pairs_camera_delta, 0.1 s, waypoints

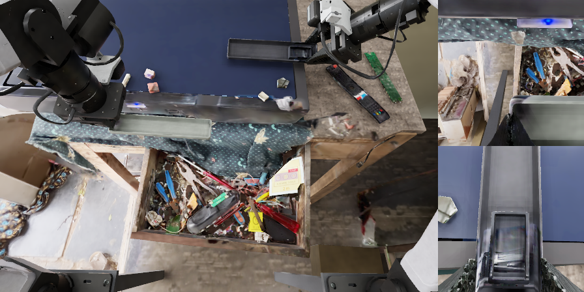R 205 -210 541, -59 12 80, 5 -98 19, 47. L -214 -49 482, -2 33 94, 100 7 0, 1. Camera 552, 0 -43 -90

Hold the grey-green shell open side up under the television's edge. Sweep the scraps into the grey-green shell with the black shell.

R: position x=+4 y=-4 z=-3 rotation rx=+0.8 ry=+0.7 rz=+0.0 grip=-44 | L: position x=+80 y=+0 z=+22 rotation rx=+2.7 ry=+0.9 rz=-3.3 grip=-1
